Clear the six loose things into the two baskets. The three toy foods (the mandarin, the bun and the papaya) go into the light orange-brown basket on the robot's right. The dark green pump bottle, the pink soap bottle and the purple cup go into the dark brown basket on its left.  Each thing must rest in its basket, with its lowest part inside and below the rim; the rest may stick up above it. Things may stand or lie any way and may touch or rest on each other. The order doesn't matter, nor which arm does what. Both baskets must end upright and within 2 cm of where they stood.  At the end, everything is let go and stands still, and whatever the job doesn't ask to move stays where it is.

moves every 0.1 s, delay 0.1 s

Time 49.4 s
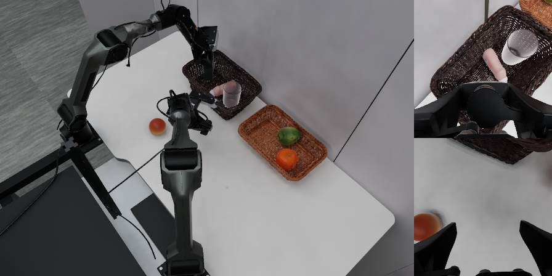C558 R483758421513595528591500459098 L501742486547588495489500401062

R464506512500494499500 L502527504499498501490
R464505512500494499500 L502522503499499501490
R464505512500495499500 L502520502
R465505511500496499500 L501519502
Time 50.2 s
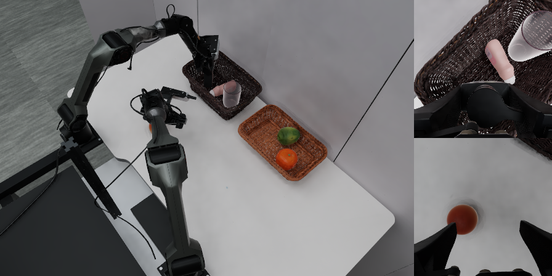C558 R460762428510595530596499471098 L501753487544590495491499400062

R486502505 L502516500
R488502504 L501513500
R490501504500500499500 L501509500
R494500503 L501506500
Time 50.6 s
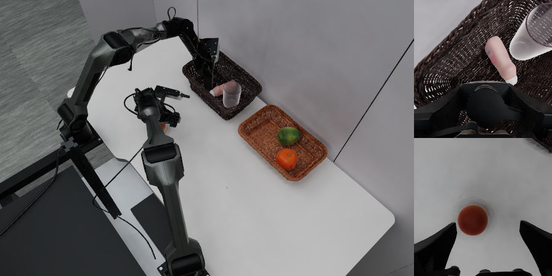C558 R455763430509595530596499471098 L501756487544590495491499400062

R496500502 L502505500
R496500502 L502505500
R496500502 L502505500
R495500502 L501505500
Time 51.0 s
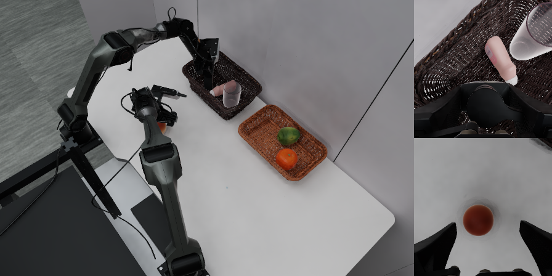C558 R452763431509595530596499472098 L501757487544589495491499400062

R495501503 L500503500
R496501502 L500502500
L499503500500500501517
L499503500500500501517
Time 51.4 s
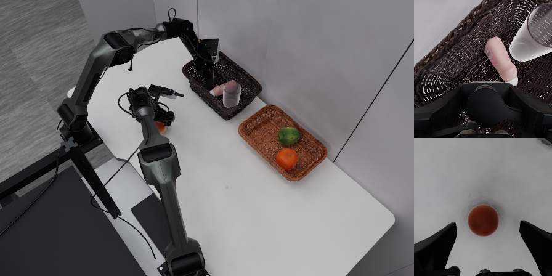C558 R450763432509595530596499472098 L501757487545589494491498400063

R503499501 L499502500500500501513
R503498501 L499503499
R502499500 L499503499
R502499500 L499502500
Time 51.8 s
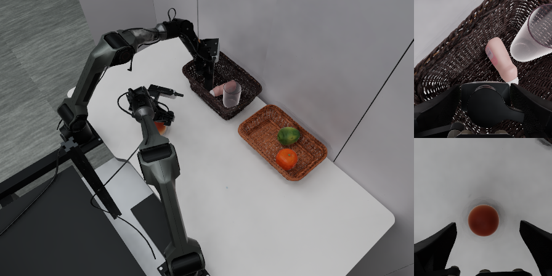C558 R450763432510595530596499472098 L501757487545589495491499400077

L498502500
L499502500
hold
hold
hold
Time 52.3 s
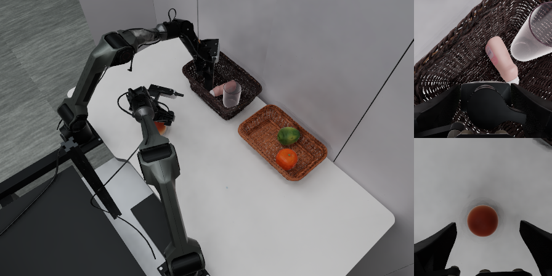C558 R451763432510595530596498471098 L501758487545589495491499400077

hold
hold
R500509501 L499493500
R499517503 L500486500
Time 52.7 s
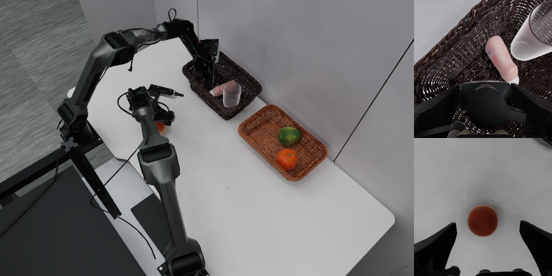C558 R451763432510595530596498471098 L501758487545589495491499400077

R498527504 L500473500
R498535505 L500461500
R498533504 L497454499500496498500
R499529503 L494450499500492497500
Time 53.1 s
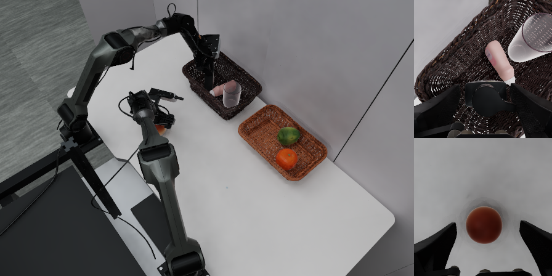C558 R450770433511595529596498471098 L501751487544590494491498400077

R500518502 L495463499500493498500
R500514502 L494471500500493498500
R501513502 L493477499500492498500
R501510501 L494484499500494498500
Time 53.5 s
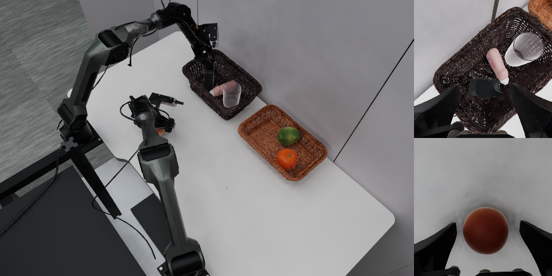C558 R450776433511595529596498471098 L500740487546589497498498400077

R501508501 L497490500501496499500
R501506501 L499495501
R501505501 L500497501
R501504501 L500496501
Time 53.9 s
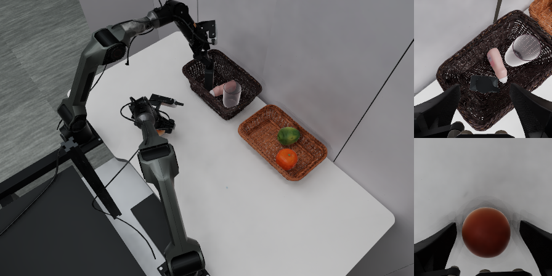C558 R450777433511595529596498471098 L498737487546589499502498400077

R501504501 L501495501
R501504501500499501460 L501496501
R501503500500499500460 L500497501
R500497500499500500460 L500499500
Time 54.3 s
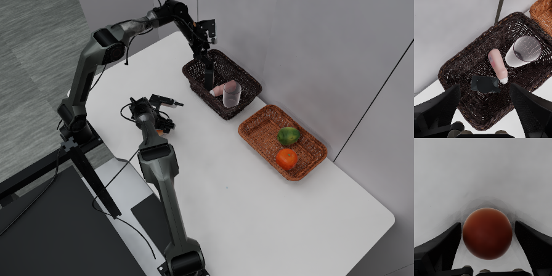C558 R449778433510595530596499472073 L498736487547588500503499400077

R500491499499500500460
R500481499499500500460
R500474500500500500460
R499474501500500501460
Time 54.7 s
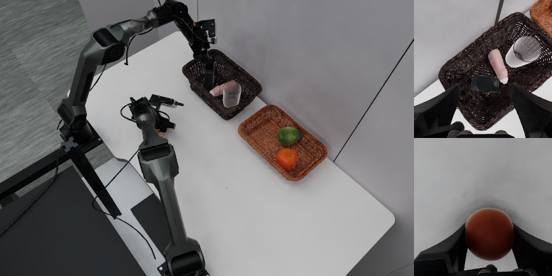C558 R450777433511595529596497472056 L498736487547588500503499400077

R498473502
R498474502
R498476501
R499477501
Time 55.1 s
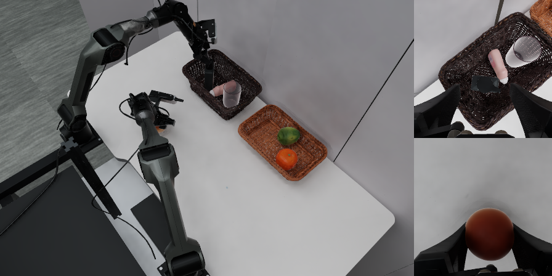C558 R450772433511595528596497472056 L498736487547588500503499400077

R499479501
R498480500
R498481500
R498480501
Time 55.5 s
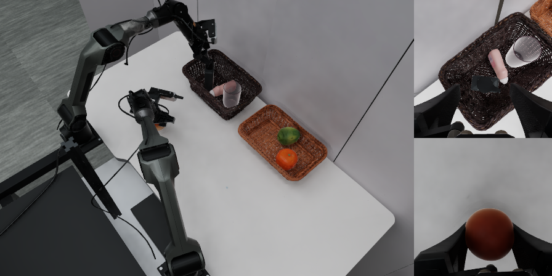C558 R450768433511595528596497472056 L498736487547588500503499400077

R498482501
R498485501
R499488500
R499489500
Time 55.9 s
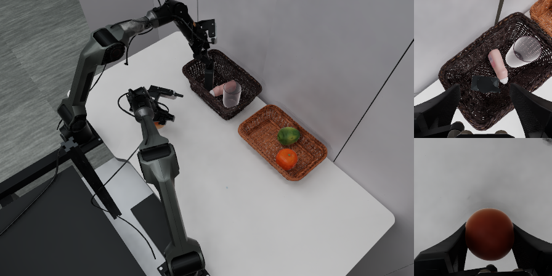C558 R450766433511595528596497471056 L498736487547588500503499400077

R498489500
R498490500
R499491501
R499494501
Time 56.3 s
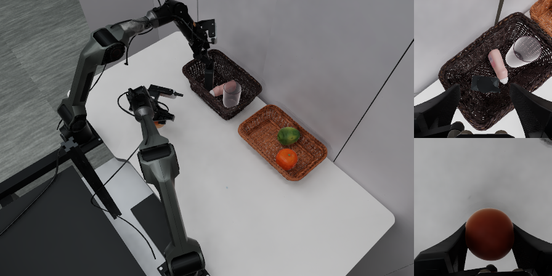C558 R450765433511595529596498471056 L498736487547588500503499400077

R499497500
hold
hold
hold
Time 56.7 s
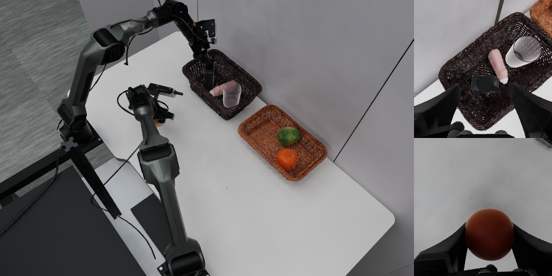C558 R450763433510595529596498472056 L498736487547588501503499400077

hold
R508499498 L492499499
R516498497 L485498498500499499500
R527497495500501500490 L474496498500494498500
R535496496 L468494498500489496500
R539496496501503500490 L465493498500484495500
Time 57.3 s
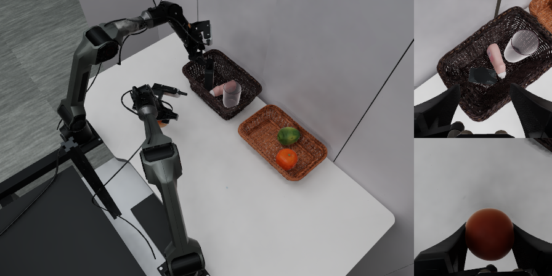C558 R455762432511595528596498471056 L492736485546589502507499400077

R539495495502504500490 L464492498501480494500
R539495495502505500490 L464493498501478494500
R539495495501506500490 L463493499501477494500
R539495495501506500490 L462494500502477495509
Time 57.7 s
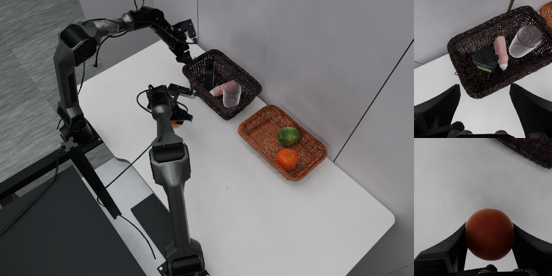C558 R469759429512595528594499465056 L479733483549586513528499404077

R540495494501507500490 L461494500502477495509
R539496494501507500490 L463494501503478495514
R539496494501507500490 L464494501503479496511
R539496494501507500490 L470495501502483497508
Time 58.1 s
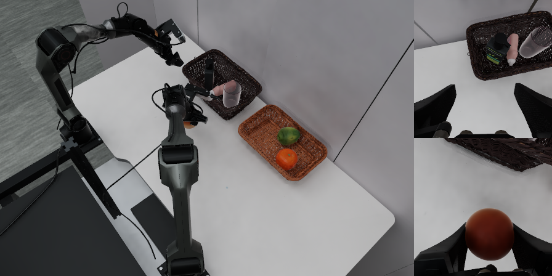C558 R482757427514595527590499457056 L467731482548583528551499414093

R539496494501507500490 L474496501502486497500
R539496494501507500490 L480497501502489498500
R539496494501507500490 L482498502502491498500
R539495494500507500490 L485498502501494499500
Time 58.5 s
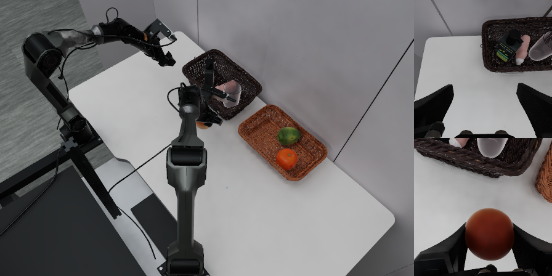C558 R496754425517595526586499449056 L458730481545581537563500423099

R538496494500507500490 L486498502501495499500
R538495493500507500490 L487498501501497500500
R539493493500508500490 L488499501
R540492494500508500490 L489499501501498500500
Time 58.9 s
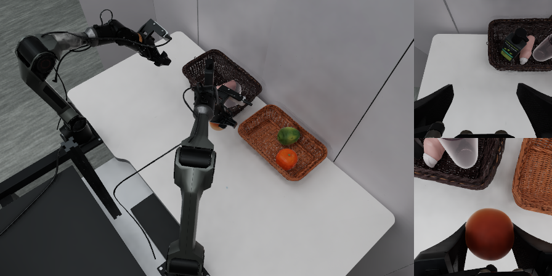C558 R509753422519595524581499441056 L454729481544580540567500426099

R540492494500508500490 L489500501
R540494494500508500490 L493500501
R539497493500508500490 L496500502
R539502493500507500490 L499500502
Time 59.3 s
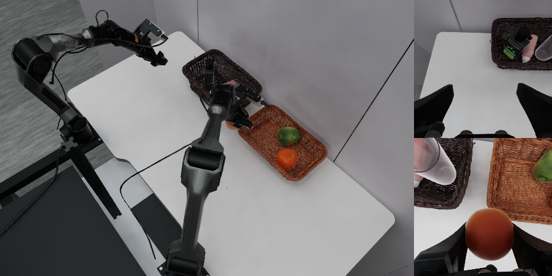C558 R523749420522595523575499433056 L451729481544580541569500427099

R540506493499507500490 L499500502
R539511493499507500490 L499501502
R538514493499507500490 L499501502
R535521494499507500490
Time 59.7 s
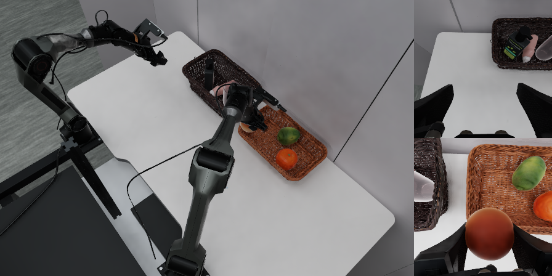C558 R536749417524595522568499427056 L450728481544580541569500427099

R533526495499506500490
R526533498500504500490
R521537500501503500490
R514537502
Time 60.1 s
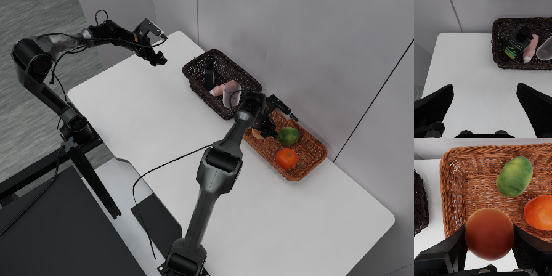C558 R546757415525595519563499422056 L450728481544580541568501427099

R508538501
R503534500
R501529500
R501524500
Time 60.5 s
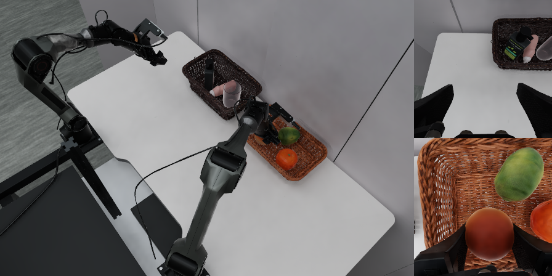C558 R549766415524595519562500422056 L450728481544580541568500427099

R501521501
R501516501
R501512500
R501509499
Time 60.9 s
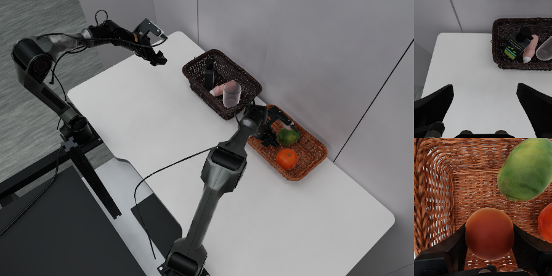C558 R549770415524595519562500422056 L450728481544580541568500427099

R501508499
R501507499
R500505499
R500503500499500500525
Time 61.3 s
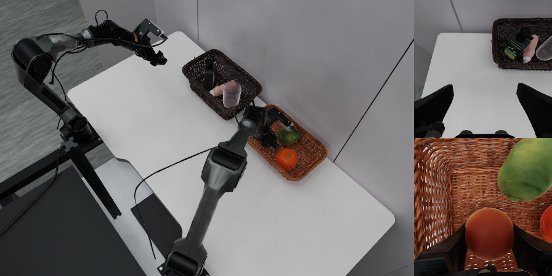C558 R549772415525595519562499422056 L450728481544580541568500427099

R500501500500500500525
R500494500500500500519
R500486500
R500473499
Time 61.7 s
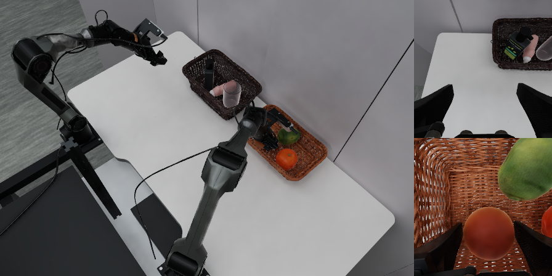C558 R549773414525595519562499422079 L450728481544580541568500427099

R499461498
R495454492
R491455487
R488462485
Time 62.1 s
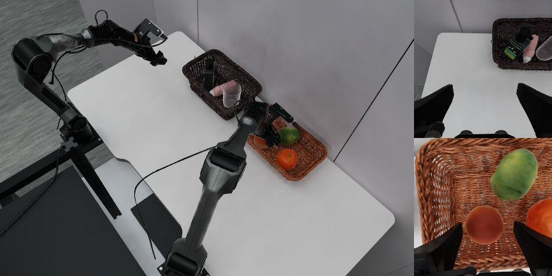C558 R549763413526595519562499421079 L450728481544580541568500427099

R486473483499500501520
R485481483499500502520
R486486485499500502508
R489488488
